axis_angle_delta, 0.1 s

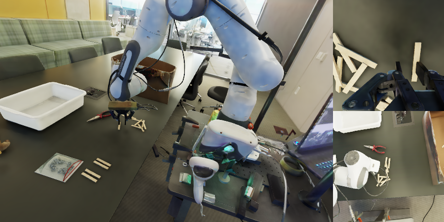R 539 16 26, -1 -2 -100, 84 54 -2, 27. Camera 89 662 599, 25 -82 -51, -91 -38 16

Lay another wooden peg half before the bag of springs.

position: 1.5 0.9 -1.2; rotation: 0.69 -0.48 -0.54 1.6; gripper: 2.7
